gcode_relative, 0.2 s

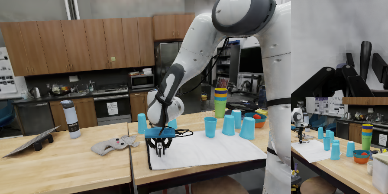R 415 225 17, -1 -2 -100, 39 92 -2, 32. Camera -204 439 494, 94 -24 -25, -27 -96 -9

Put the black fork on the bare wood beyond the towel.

G91 G1 X0.1 Y0.2 Z-0.4 A0.0 B0.0 C0.0 S31.8
